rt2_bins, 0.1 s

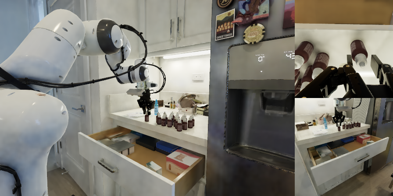R 760 -1 58, 16 -6 -99, 38 92 0, 36. Camera -183 -369 278, 93 36 -12, 36 -93 0

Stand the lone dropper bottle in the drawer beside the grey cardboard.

0 128 128 128 128 128 128 149
